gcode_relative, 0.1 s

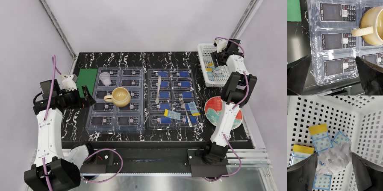R 597 -494 84, 70 -12 -70, 19 -92 35, 61. L 242 316 180, 65 -27 -71, -4 -95 32, 84. Camera -122 9 856, 51 2 -86, 1 -100 -2

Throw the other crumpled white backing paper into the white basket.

T1 G91 G1 X0.4 Y0.3 Z-2.5 A0.1 B0.1 C0.0 S56.9
